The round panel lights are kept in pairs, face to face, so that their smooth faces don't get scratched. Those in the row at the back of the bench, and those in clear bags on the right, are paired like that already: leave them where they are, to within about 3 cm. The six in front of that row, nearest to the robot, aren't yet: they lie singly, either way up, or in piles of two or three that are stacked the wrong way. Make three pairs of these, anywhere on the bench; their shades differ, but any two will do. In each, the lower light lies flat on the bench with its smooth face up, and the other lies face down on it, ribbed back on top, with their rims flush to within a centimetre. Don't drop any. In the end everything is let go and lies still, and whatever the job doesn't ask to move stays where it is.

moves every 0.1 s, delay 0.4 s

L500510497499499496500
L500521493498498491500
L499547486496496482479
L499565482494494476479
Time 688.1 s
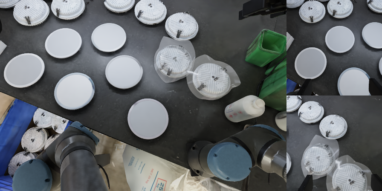C571 R578583336492587549599502512088 L398586320495588547600500509087

L498581480493493473469
L499583480493494474485
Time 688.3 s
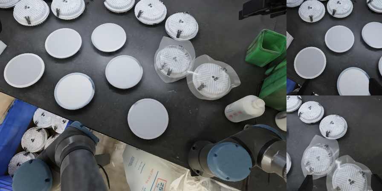C571 R578583336492587549599502512088 L398589319499589546599496510087

L498586480494494475482
L499585481494494475493
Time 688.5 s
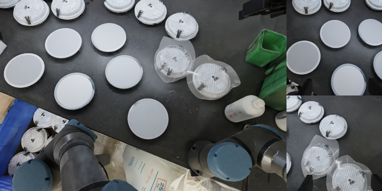C571 R578583336492587549599502512088 L398600316510590543598482513070

L499585482494494476486
L499585483494494476493
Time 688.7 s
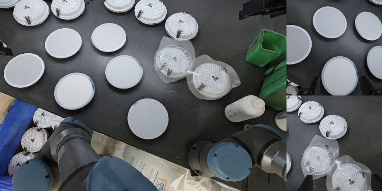C571 R578583336492587549599502512088 L398615313523589540593467519055

L498583484495494478490
L498581485496495480500
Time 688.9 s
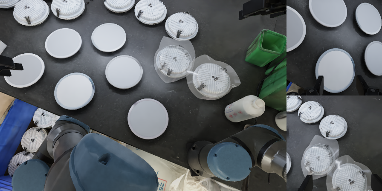C571 R578583336492587549599502512088 L397631309536586538586454523048

L499561489497497486500
L500543492498498490500
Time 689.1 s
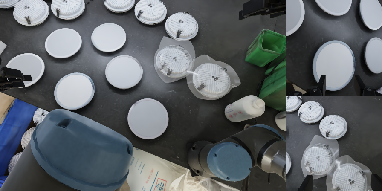C571 R578583336492587549599502512088 L397647306547581536577443528041

L500518497499499496500
L500508499
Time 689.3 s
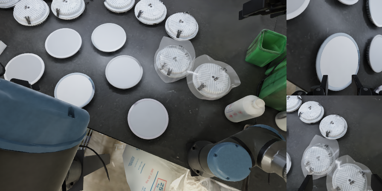C571 R578583336492587549599502512088 L397658304554576536570436532039

hold
hold
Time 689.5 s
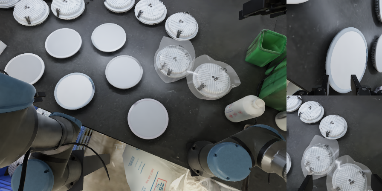C571 R578583336492587549599502512088 L397670302560571535563430535038

hold
L503505502
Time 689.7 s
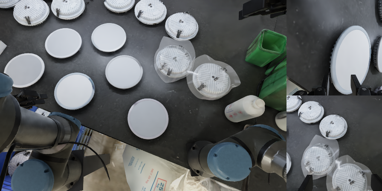C571 R578583336492587549599502512088 L397672301561571535561429535038

L507510504
L515520508
L520526511
L521526512
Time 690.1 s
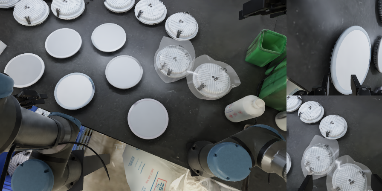C571 R578583336492587549599502512088 L397672301561571535562429535038

L517521510
L510512506
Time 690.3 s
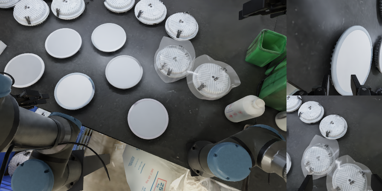C571 R578583336492587549599502512088 L399675302561571535562429535038

L506507503
L502502501500500500462
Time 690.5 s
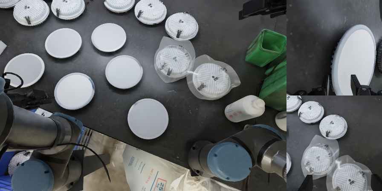C571 R578583336492587549599502512088 L403681305561571535562429535038

L502501501500500500462
L501500501500500500464
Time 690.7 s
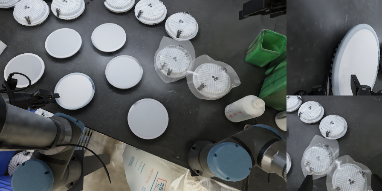C571 R578583336492587549599502512088 L406683306561571535561429535038

L501500500500500500478
L500500500500500500478
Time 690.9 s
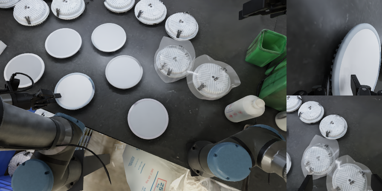C571 R578583336492587549599502512088 L406684306561571535562429535037

L500500500500500500478
hold
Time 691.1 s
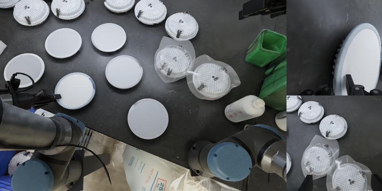C571 R578583336492587549599502512088 L406684306561571535562429535022

hold
hold
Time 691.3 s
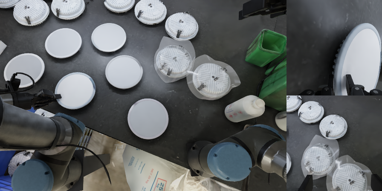C571 R578583336492587549599502512088 L406684306561571535561429535022

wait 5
L500494500500500499490
L501489501501500498490
L505473503502500497490
L509463505503499496479
L515454509503499495481
L520454512503500494484
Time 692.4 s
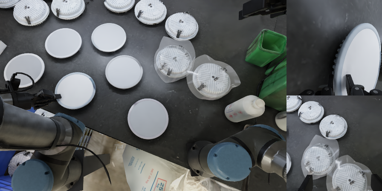C571 R578583336492587549599502512088 L406682306562570535561429535021

L520457512503500495486
L517461510503500496489
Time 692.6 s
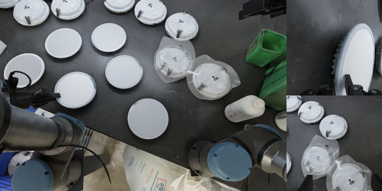C571 R578583336492587549599502512088 L407678307563569536559427534018

L504468507507504501491
L493472507512508506492
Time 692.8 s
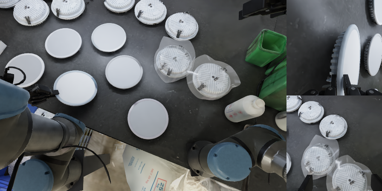C571 R578583336492587549599502512088 L411668309566565538556424533011

L474478509525516515492
L463482512534522521492
